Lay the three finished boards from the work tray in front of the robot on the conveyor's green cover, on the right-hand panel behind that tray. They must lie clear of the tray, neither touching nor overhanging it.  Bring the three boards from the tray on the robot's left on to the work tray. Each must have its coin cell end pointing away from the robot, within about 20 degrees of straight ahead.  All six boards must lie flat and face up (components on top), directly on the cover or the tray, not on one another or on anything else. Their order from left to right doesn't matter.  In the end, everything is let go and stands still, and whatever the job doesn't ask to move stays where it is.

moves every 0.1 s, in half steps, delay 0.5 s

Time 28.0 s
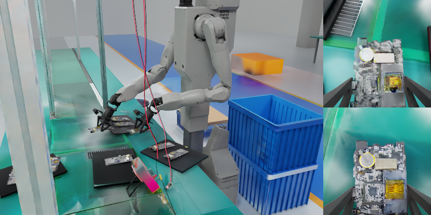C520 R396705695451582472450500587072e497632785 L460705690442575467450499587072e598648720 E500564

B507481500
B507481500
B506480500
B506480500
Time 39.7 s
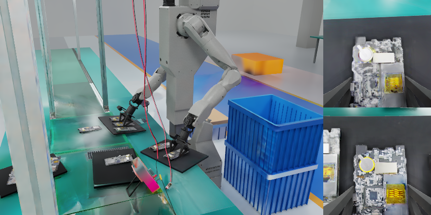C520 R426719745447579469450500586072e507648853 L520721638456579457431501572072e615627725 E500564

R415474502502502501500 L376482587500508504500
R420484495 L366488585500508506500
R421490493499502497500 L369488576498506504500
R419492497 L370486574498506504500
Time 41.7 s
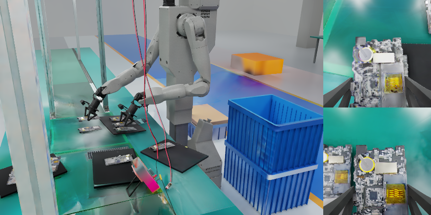C520 R362708747450582473452500588072e464634835 L432705715445576467449500586072e569648750 E500564

R501514498 L493540506e487502484
R496502494 L497534490
R497496492 L498522488
R499496493 L496516494
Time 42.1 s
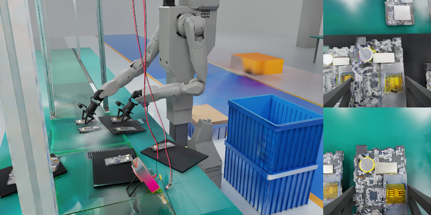C520 R357715747449582474453500588072e460630828 L423708740442576469453499588072e562648760 E500564

R499498497 L496510498
R499496497 L497506497
R500496496 L497502497
hold
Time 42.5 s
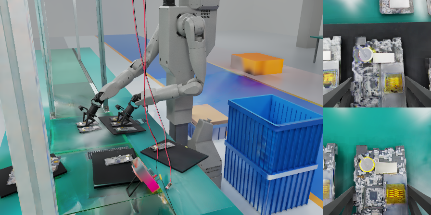C520 R358718747450583474454499589072e460629827 L423716743442576470453500588072e560648760 E500564

hold
hold
R499498497500500500519 L498502499500500500519
R498498499500500500519 L498500499500500500519
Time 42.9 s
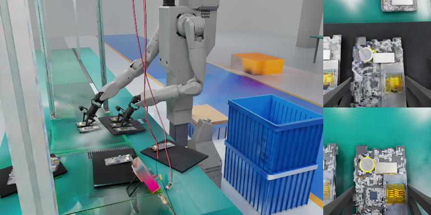C520 R358718747450583474453499589072e460629826 L422718742442575469453500588072e559648759 E500564

R500476500500500500513 L502480496500500500513
R502456501 L505460493
R510436508 L515432474
R515438532 L528422458
R532456554502500501500 L553444412499496497500
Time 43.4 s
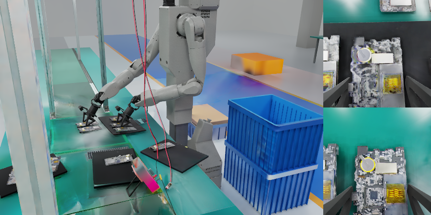C520 R358718747450583474453499588077e460629826 L422718742441575469453499588077e559649759 E500564

R553476561 L572470383
R570496561 L584494370500498496500
R575504554503498499500 L589504372502498496500
R578510553 L595506379500498496500
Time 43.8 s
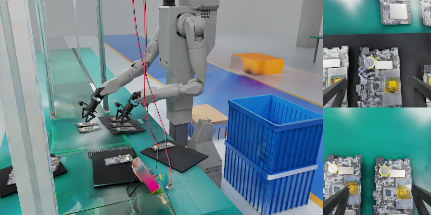C520 R360705741449581472452501588089e462632830 L422708740441575470453499589090e562648757 E500564

R574512556502500501500 L599504389500500496500e582472428
R574514556e545518581 L609504398502500494500
R574516556502498501500e539512583 L617504399
R570514557 L625504406500498496500
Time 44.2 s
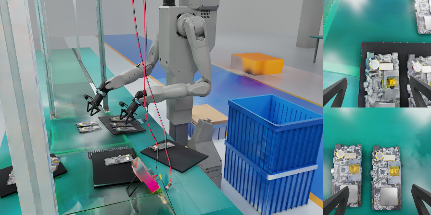C520 R368697747448581472452500588089e470638841 L433701719442575468451499587090e571648749 E500564

R564508559 L630506419
R573510554502500501500 L629506432502500494500
R576512551499498502500e543500574 L629508438500500494500
R576516553e540496577 L613508447
